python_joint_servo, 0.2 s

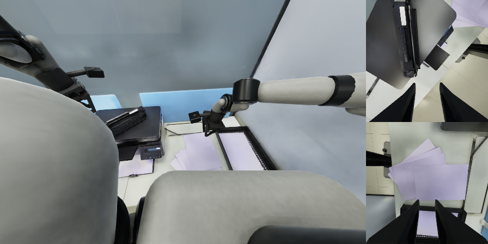R joints -75 55 -78 -132 23 51 -50, 364 -49 308, -4 23 -97, 99 15 -1, 26. L joints -69 109 -50 -126 33 50 -71, 354 394 461, 12 -13 -98, -72 -70 0, 40. Torso joints 709. Base. Camera 62 62 692, 69 0 -72, 0 -100 0
right.servo_j([-1.302, 0.953, -1.362, -2.299, 0.394, 0.888, -0.866])
right.gripper.move(0.026)
left.servo_j([-1.203, 1.895, -0.877, -2.194, 0.577, 0.874, -1.233])
left.gripper.move(0.040)
torso.move(0.709)
base.move(0.000, 0.000, 0.000)

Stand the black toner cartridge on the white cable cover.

left.gripper.move(0.039)
base.move(0.010, 0.001, -0.002)
